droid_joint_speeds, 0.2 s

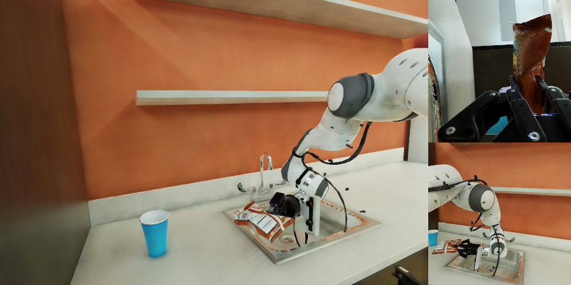R joints -23 61 6 -91 50 68 -67, 458 91 97, -42 90 13, 6 -11 99, 21. Camera -53 453 421, 92 -36 -13, -37 -93 -5

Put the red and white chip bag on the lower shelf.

[0.00, 0.00, 0.01, -0.01, 0.00, 0.01, 0.00, 0.74]
